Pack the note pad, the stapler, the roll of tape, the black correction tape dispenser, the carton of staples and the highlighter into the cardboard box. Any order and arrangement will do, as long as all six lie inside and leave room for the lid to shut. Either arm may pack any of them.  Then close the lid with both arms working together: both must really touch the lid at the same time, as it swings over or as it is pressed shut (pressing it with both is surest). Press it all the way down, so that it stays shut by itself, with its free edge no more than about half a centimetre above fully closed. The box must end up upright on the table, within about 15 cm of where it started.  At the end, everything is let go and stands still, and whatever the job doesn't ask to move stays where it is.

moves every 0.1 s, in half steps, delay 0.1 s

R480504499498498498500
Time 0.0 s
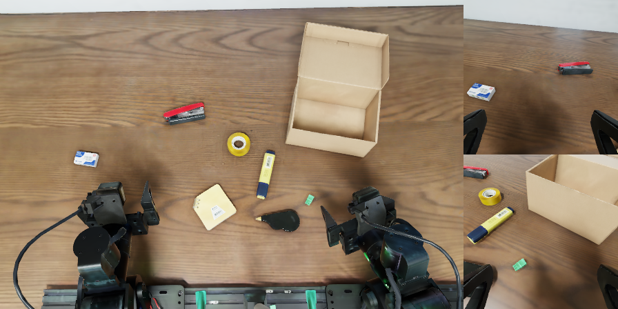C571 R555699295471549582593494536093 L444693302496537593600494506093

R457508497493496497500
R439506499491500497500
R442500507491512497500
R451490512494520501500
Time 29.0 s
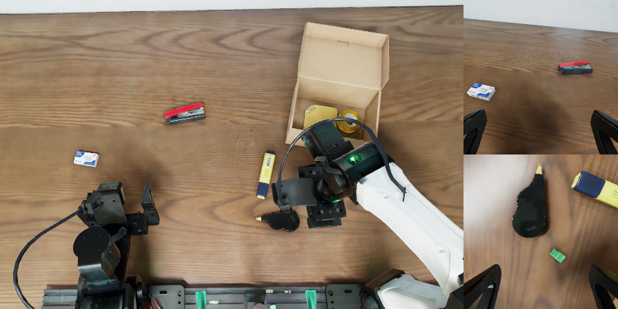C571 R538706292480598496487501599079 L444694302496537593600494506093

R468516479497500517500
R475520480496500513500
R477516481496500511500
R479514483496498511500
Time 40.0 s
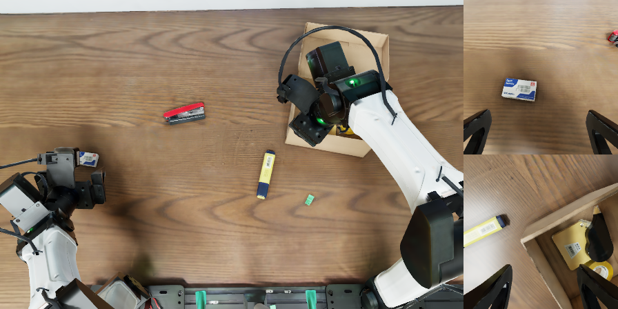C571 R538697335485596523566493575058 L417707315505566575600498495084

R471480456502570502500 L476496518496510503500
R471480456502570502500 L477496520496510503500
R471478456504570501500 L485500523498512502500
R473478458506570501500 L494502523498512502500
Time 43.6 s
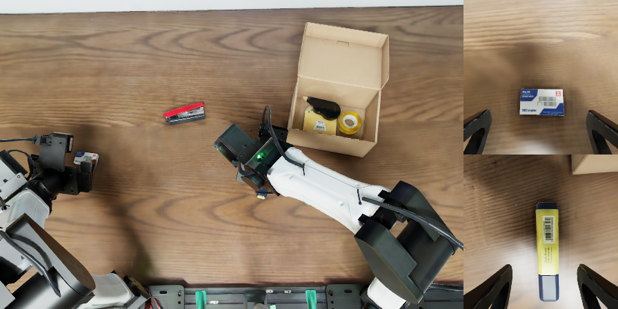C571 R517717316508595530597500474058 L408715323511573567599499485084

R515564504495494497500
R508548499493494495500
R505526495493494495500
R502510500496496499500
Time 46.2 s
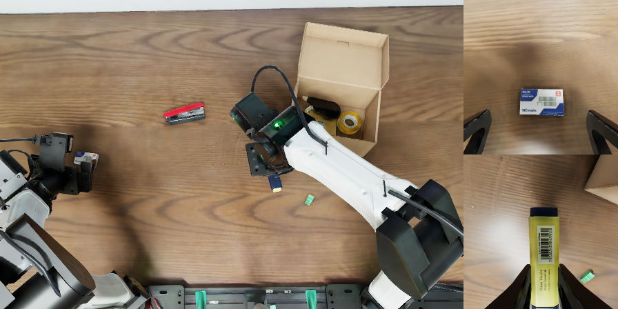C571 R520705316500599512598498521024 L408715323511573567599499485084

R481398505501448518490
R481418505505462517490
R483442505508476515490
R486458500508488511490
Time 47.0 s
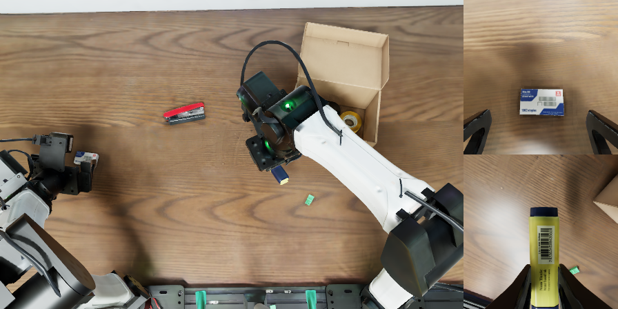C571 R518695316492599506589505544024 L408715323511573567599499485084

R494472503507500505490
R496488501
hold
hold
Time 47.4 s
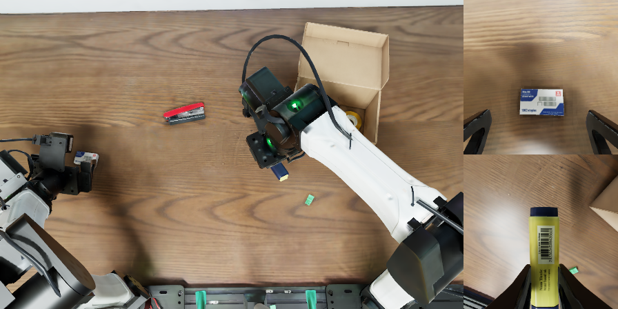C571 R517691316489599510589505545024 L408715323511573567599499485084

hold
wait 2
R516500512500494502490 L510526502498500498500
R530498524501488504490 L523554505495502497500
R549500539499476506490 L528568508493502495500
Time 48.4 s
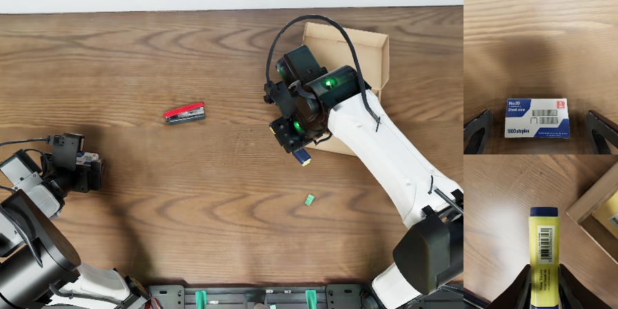C571 R528690324484598509584509554024 L410725326512573567598499483084

R549510543498444512490 L506508497
R552514547500440512490 L505506495
R547512543500438514490 L507508495496498499460
R543510544500436514490 L506506497496500499460
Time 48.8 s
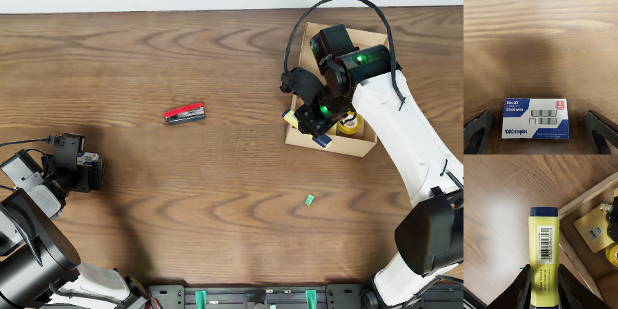C571 R538688331478597505569512571024 L411725326512573567599499484074

R546512547502436516490 L504504497498500498475
R548512551503438518490 L502502498498500500487
R548532547503440518490 L504502497498500500488
R544550546505440517490 L504502497498500500488
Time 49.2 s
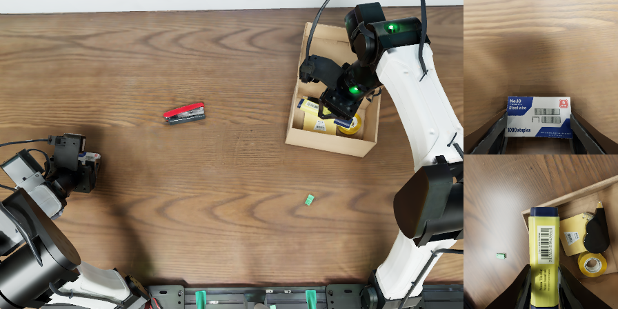C571 R548687339471596498548516587024 L411726326512574566599499484051

R525576520499450516490 L502502498
R508592499494460513490 L502502498
R496576488492474511490
R493578483487484508490
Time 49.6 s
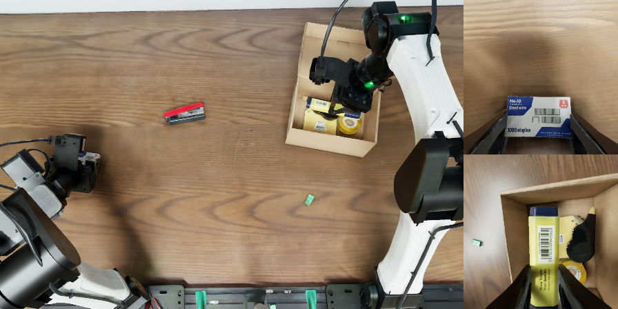C571 R553695343467594493527516595024 L411726326512574566599499484051

R494582489489490506490
R488590488486492504490 L497474509502500502490
R481592483482492503490 L493446517507500505490
R481578483482494503490 L487436522509500507490
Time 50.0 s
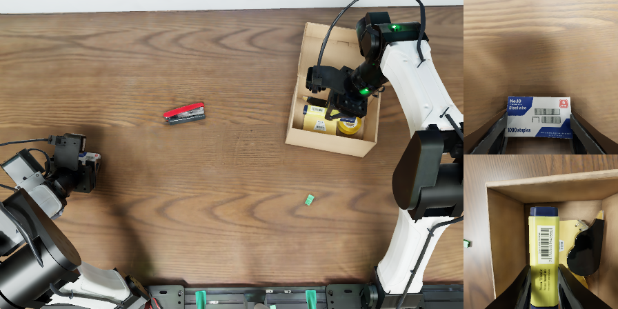C571 R553702344466594492522516596024 L412725325513575565599498484051

R485576482484496502490 L499418531514500512490
R487576484484496502490 L512400537517500516490
R491572481482496503490 L516402536517502516490
R493570481482498501490 L527416528513500516490
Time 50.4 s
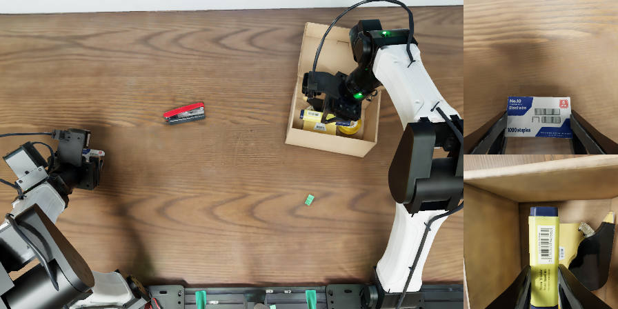C571 R552709344466593489521519596024 L416718326512575565598499482051

R493564481486498502490 L540428520509498519490
R493560481486498502490 L547432517509498519490
R493554479486498500490 L543430518511496519490
R493546479486498502490 L538430520509494519490
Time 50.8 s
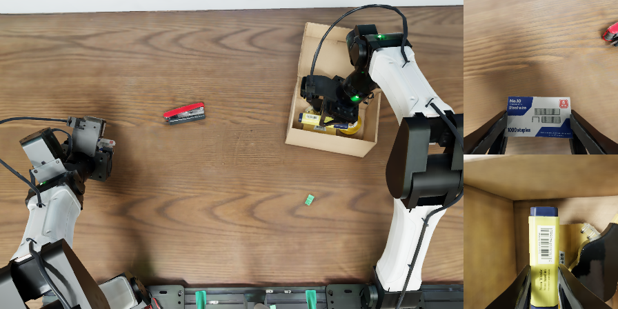C571 R552713344466593488521520596024 L426709329508575566597508479051

R493542479488496502490 L537424527511494520490
R493540479488496502490 L519426529513494518490
R493540479488498502515 L521416533515492518490
R493540479486498502515 L532410534515492516490
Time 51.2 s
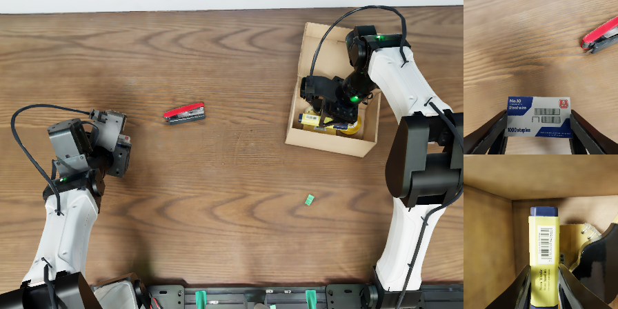C571 R552715344466593487521521596026 L435704330503576565596515477051

R493532481488498502510 L525418531516494514490
R494518489494498501500 L501432530518492509490
R495504495 L485448523515492506490
R497470507504500501500 L487454520515494504490
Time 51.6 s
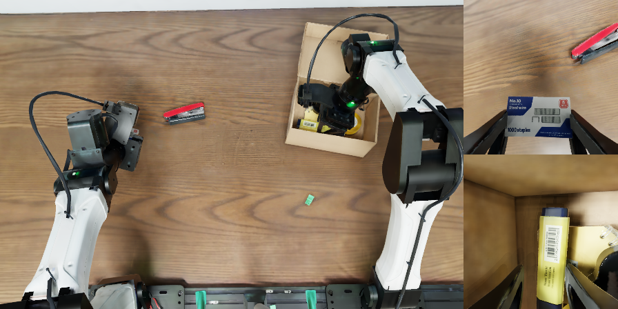C571 R551719342466592482520526594038 L440699331499576565595521477051

R500442516508500501500 L491452522514496502490
R500434524512500502500 L493452521514498502490
R500412528514500502500 L493452521514498502490
R503394518512500500500 L495460517512500502490
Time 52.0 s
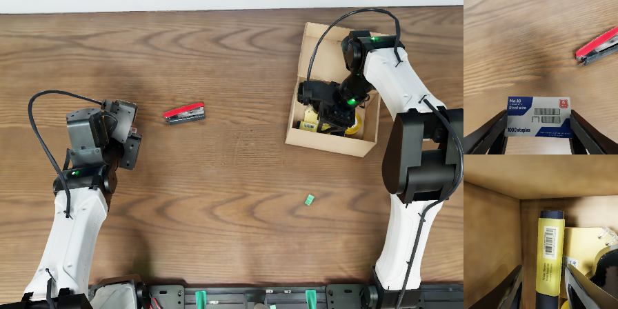C571 R551716342466592481520527594038 L439697332498575566595521479051

R503388520514502500500 L495476509508500501490
R510388515515516494500 L497488505
R519386505514532488500 L496494503
R537404490509546482463 L496496503
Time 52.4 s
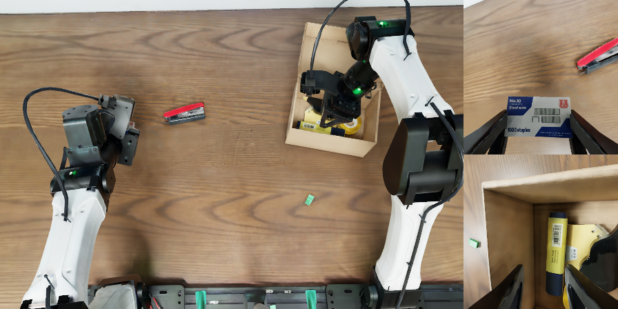C571 R551704341466592480522528593038 L439694334497572569595523480051

R553426479507554479463 L498496502
R558448469504558475487
R560466466502562475500
R556472471504562475500
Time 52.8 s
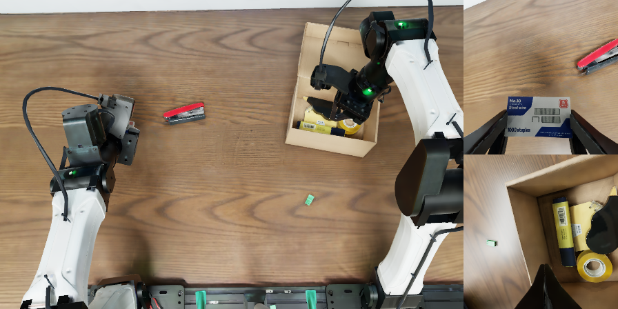C571 R555696337469595488543525587000 L439693334497572569595523480051

R554472471506564475500
R555476473508564476500
R556478473509566478500
R556480473509566480500
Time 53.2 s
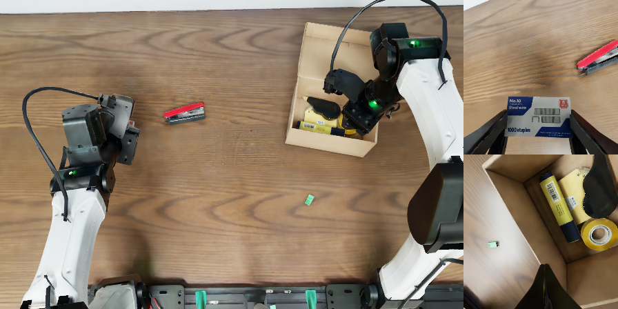C571 R560695332477597497567518572000 L439693334497572570595523480051

R556482473511566480500
R555482473511566482500
R555482473514566484500
R556482473514566486500
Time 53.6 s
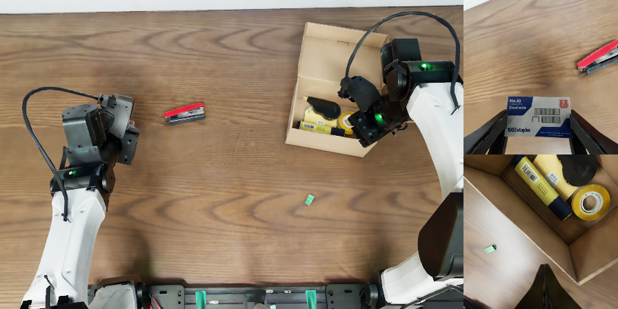C571 R565695328484598506585511551000 L439693334497572570595523480051

R558482471514566486500
R558482471516566487500
R558484469516566487500
R561484466519566489500
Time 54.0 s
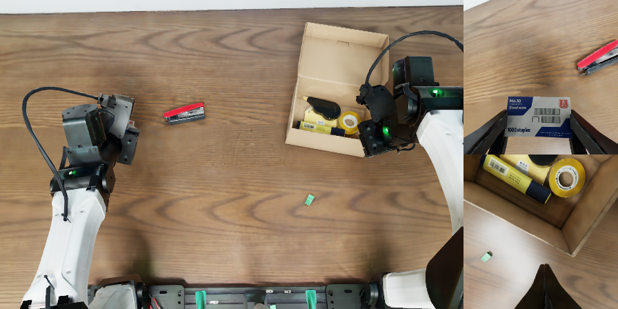C571 R571696323491598516596505526000 L439693334497572570595523480051

R560486468519562491500
R551484476515550492500
R546484481511542492500
R542486485511534494500
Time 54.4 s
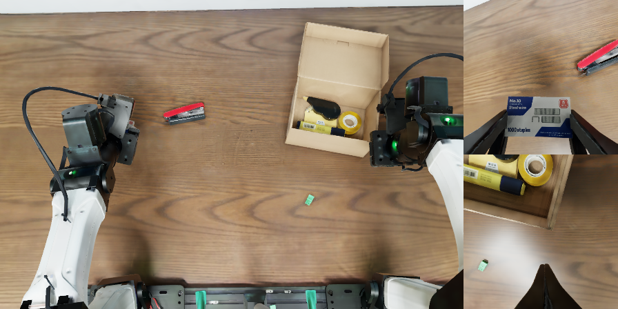C571 R576696318497597523600503502000 L439693334497572570595523480051

R542486485511530494500
R538484486511526492500
R534484487511524492500
R535486489511522492500
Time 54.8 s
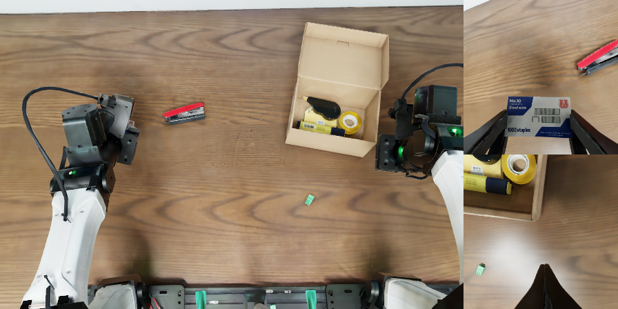C571 R579696316499597526600503492000 L439693334497572570595523480051

R535486489511522492500
R533486489509520493500
R527484492507518493500
R524484496507514493500
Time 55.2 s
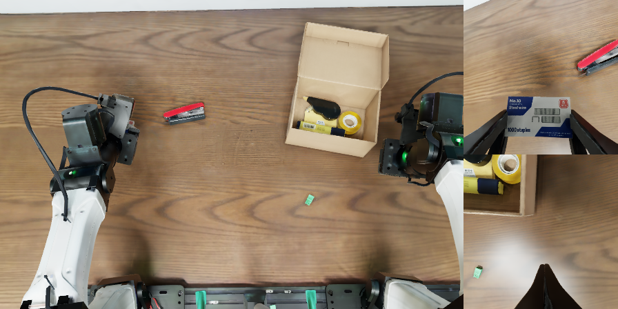C571 R581696314501596528599503486000 L439693334497572570595523480051

R522484499507512493500
R522484499507512493500
R522484499507512493500
R522484499507512493500
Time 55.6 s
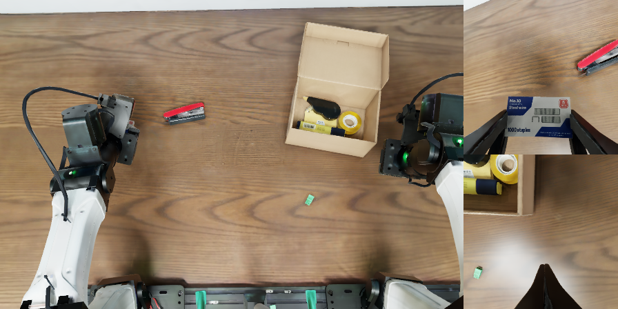C571 R582696314501596528599503485000 L439693334497572570595523480051

R518488499505510493500
R512494500501506496500
R506498501
hold
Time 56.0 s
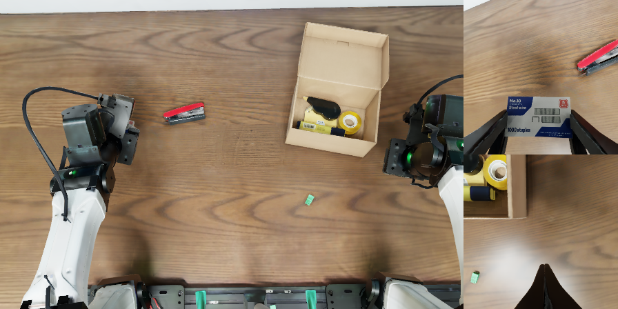C571 R584695313505595530598501480000 L439693334497572570595523480051

hold
hold
hold
L521506505
L542510508498500498490
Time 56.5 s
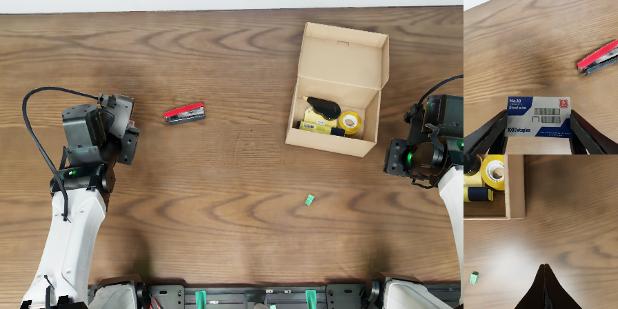C571 R584695313506595530598501480000 L439693334497571570595523480051

L567512512
L579514514495496495490
L577514514495492495490
L573518515493490493490
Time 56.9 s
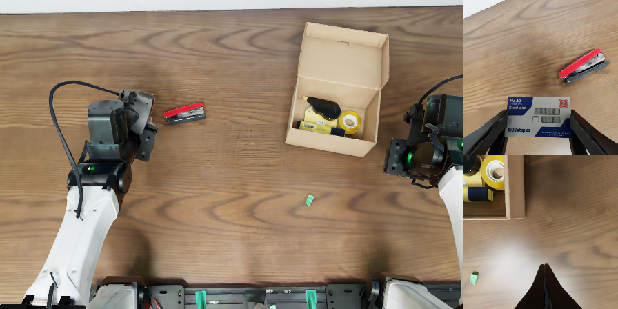C571 R584695313506595530598501480000 L451692336500571571594523476051

L575518517493488493490
L577518516495490493490
L556518509493490495490
L554518510493488495490
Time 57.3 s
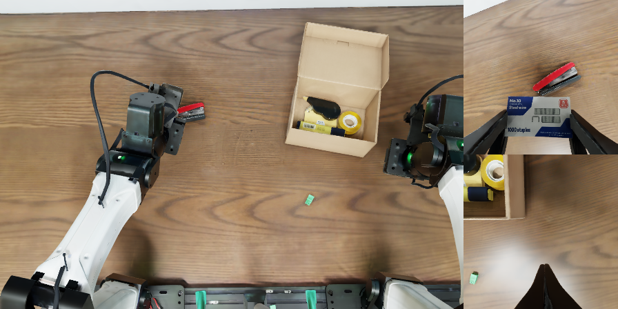C571 R584695313506595530598501480000 L464692339503571570595520476051

L565516514495490497490
L581522512493492495490
L557526505491492497490
L556524507491490497490
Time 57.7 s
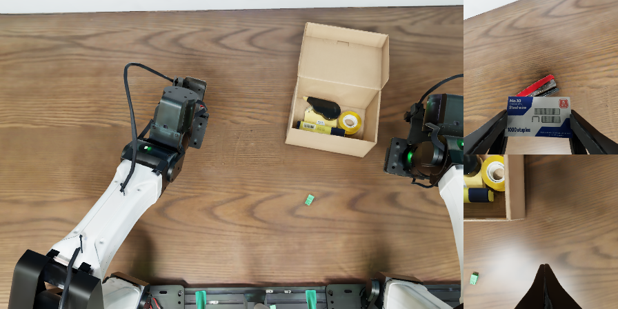C571 R584694314506595530598501480000 L476691342504571571596518477051

L562524509491490497490
L578524510493492495490
L557524505493492497490
L557526505493492497490
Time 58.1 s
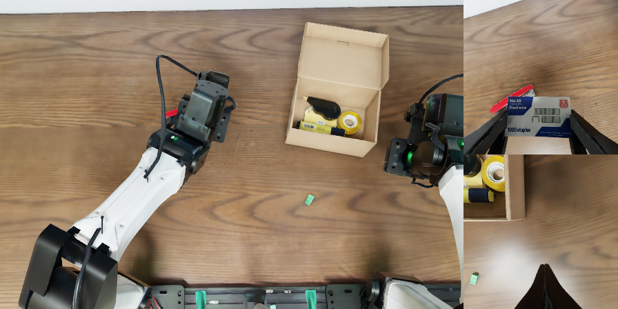C571 R584694314506595530598501480000 L488691345506571570596514477051

L564526508491492497490
L580526510491494497490
L559528505492494499490
L559528505494492499490
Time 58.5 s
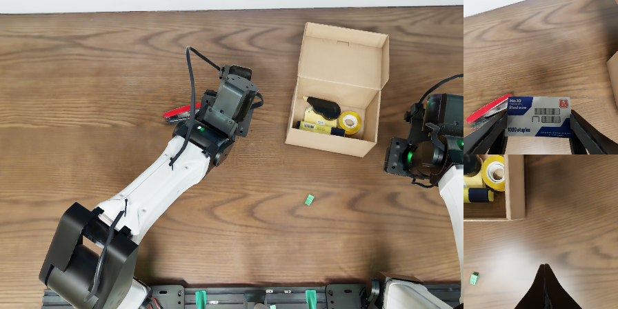C571 R584694314506595530598501480000 L499691347508571570597511477051

L564528506494492499490
L580530508493494497490
L561532503492494499490
L559532503492494499490
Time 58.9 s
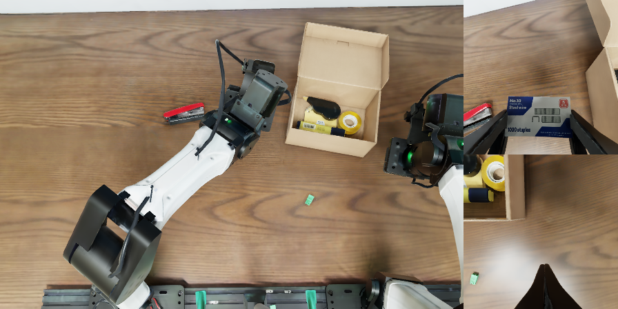C571 R584694314506595530598501480000 L511691350510571570597508478051

L566530506492494499490
L580530510494494499490
L563534502494494501490
L561536503494494501490
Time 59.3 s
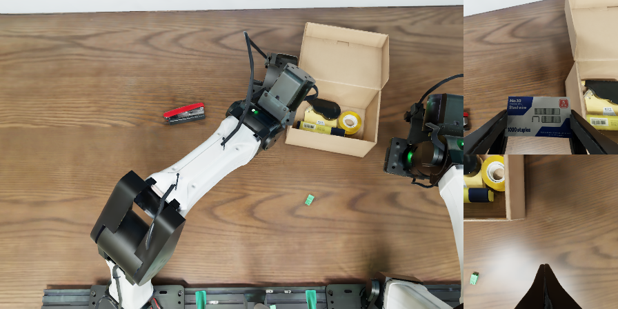C571 R584694314506595530598501480000 L523691352512571569597505478051

L566534506494494501490
L580534510494494501490
L561538501492496503490
L561540501494496503490
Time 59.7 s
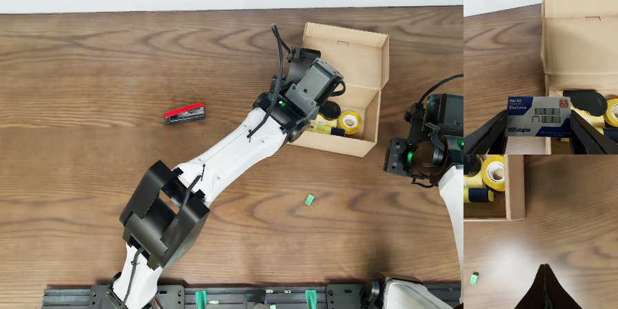C571 R584694314506595530598501480000 L535690355514572569598502478051

L567540504494494503490
L572540507494494503490
L569558501494496503490
L563572502494496503490
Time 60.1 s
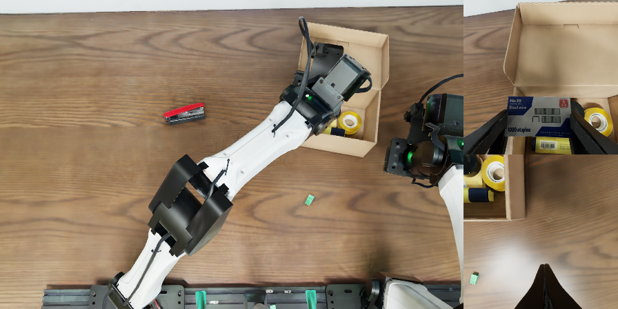C571 R584694314506595530598501480000 L546691357515572568598500478051

L536598494493496507490
L512618488490496512490
L498608484490496514490
L485614494490494514490
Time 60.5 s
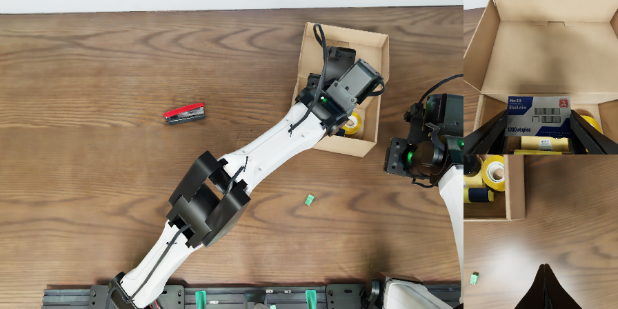C571 R584694314506595530598501480000 L553697359516571568598498478051

L479618507492492511490
L480620503492494513490
L481618495490494514490
L478600491490494514490
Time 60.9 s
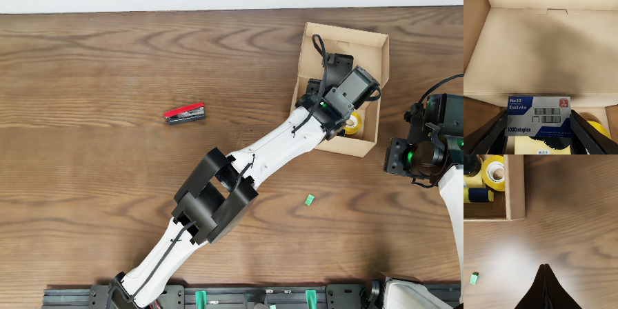C571 R584694314506595530598501480000 L554705360517571569598498479051

L478580489490494514490
L478570489492494513514
L478566489492494511514
L478566489492496511510
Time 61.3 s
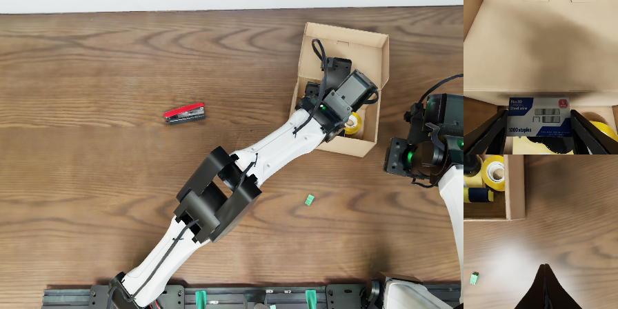C571 R584694314506595530598501480000 L554708360516571568598498479058

L480566489492496511500
L482558491492496511500
L487540494495496507500
L500476500500498500500
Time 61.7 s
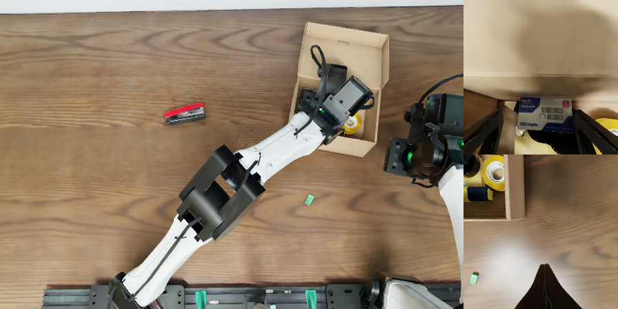C571 R584694314506595530598501480000 L552714359512574566598502480063

L511418506505500493500
L515374508507504493500
L522338511509506491500
L495346505503516493507
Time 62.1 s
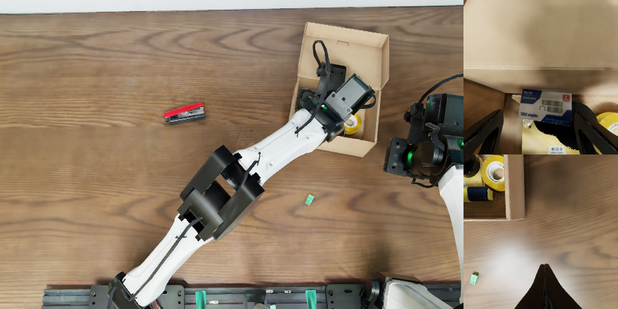C571 R584694314506595530598501480000 L550711358508577564598505481063

L470362503499524496507
L457390497496526499500
L444414495496532499500
L439440487496538501500
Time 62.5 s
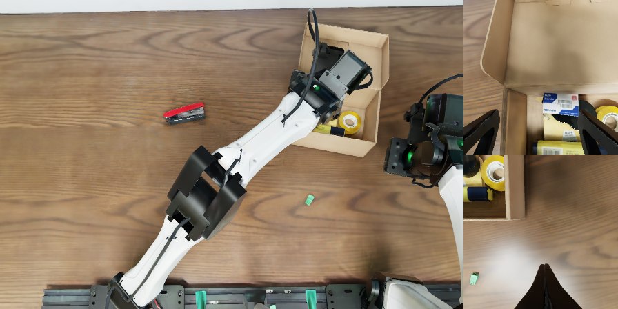C571 R584694314506595530598501480000 L544699359510579560597507475070

L433458484494542501500
L460456488498534498500
L462456488497538496500
L458458488499542494500
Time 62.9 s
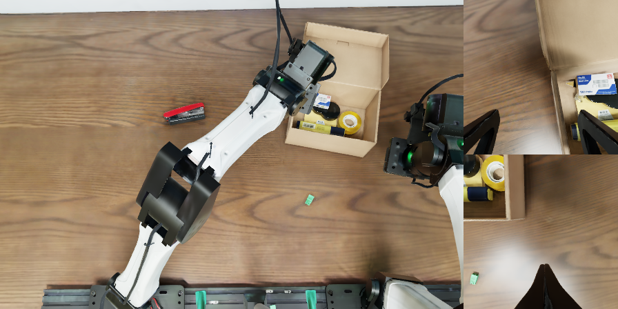C571 R584694314506595530598501480000 L530699359513583554593509464070

L453462483497546496500
L440462489499548496500
L438470490499552496500
L451466487499550494500
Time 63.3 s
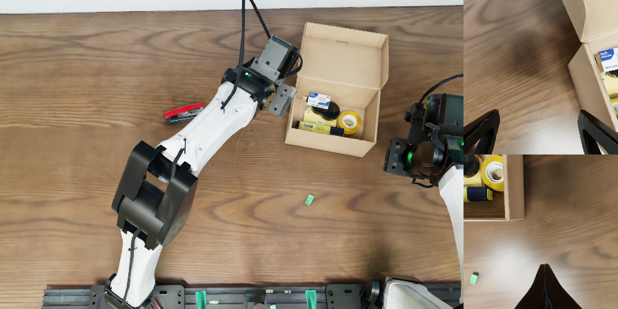C571 R584694314506595530598501480000 L518702358520587546586507449070

L455462487503552491500
L455462485503556491500
L459462486505552491500
L453464487504552489500
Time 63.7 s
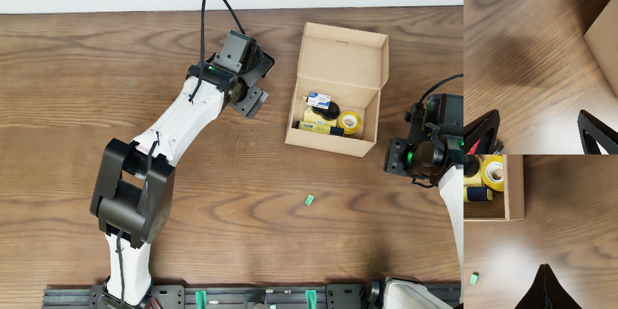C571 R584694314506595530598501480000 L506705358527589537575505434070

L451466483504554489500
L453464485506552487500
L452462493510554486500
L451464498512554484500
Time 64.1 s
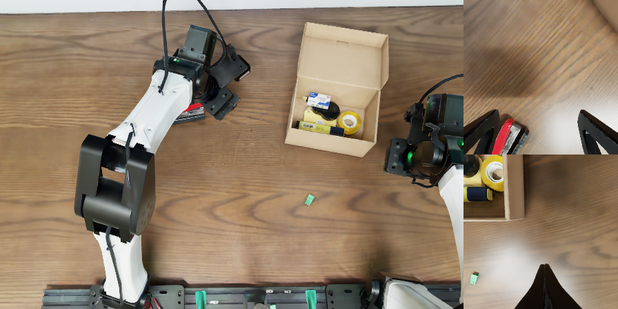C571 R584694314506595530598501480000 L493707358533590527562501422070

L452466501514554484500
L450474504514552484500
L454482503514550484500
L458490501514546484500
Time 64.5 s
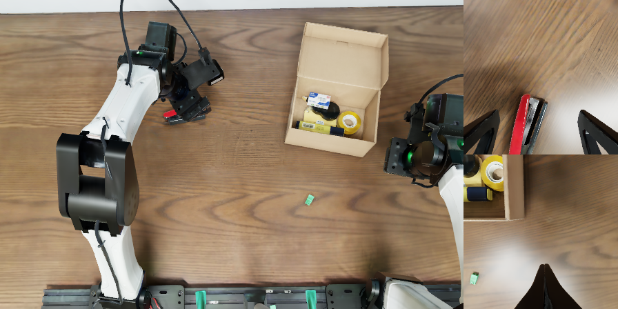C571 R584694314506595530598501480000 L480707356541589519547497412070

L466488501514540484500
L485492506514536484500
L500494512516530485500
L508498513514526486500
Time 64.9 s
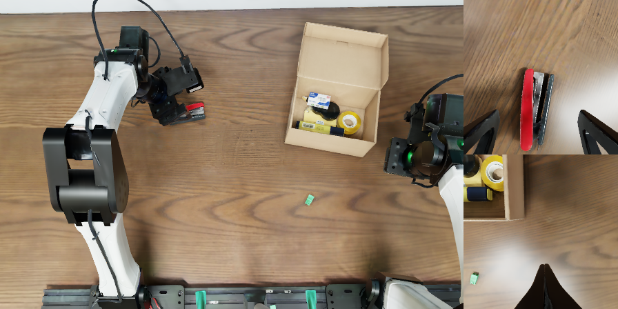C571 R584694314506595530598501480000 L471711355546588512533496406070

L508496511512520486500
L508494513510516486500
L508492513510514488500
L510490513510514488500
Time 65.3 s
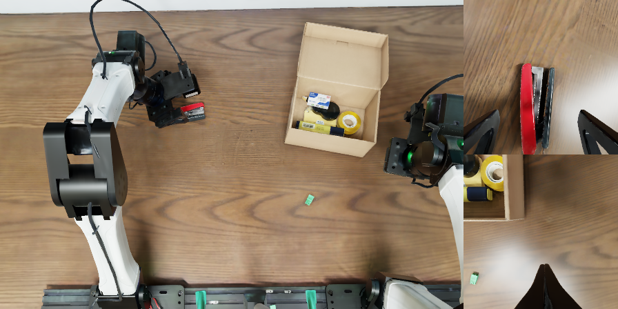C571 R584694314506595530598501480000 L469715354548587509527496404070

L508490515510512488500
L508490515510512488500
L508486515510510488500
L513480516510510488500
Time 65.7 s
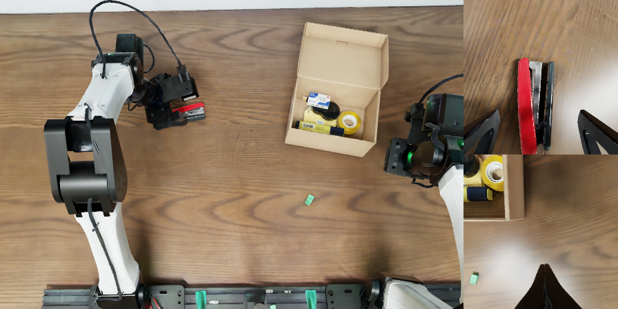C571 R584694314506595530598501480000 L468718354549587508524495403070

L515474518510508488500
L515474518510506488500
L515472518510506488500
L515472516510506488500
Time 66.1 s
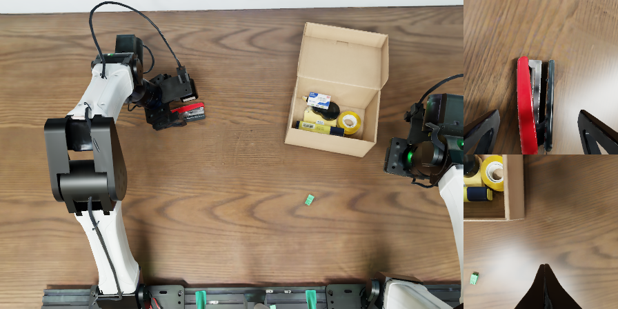C571 R584694314506595530598501480000 L468718354549587507522496403070

L512476514509504491500
L507486507505502493500
L505490505
L503494504
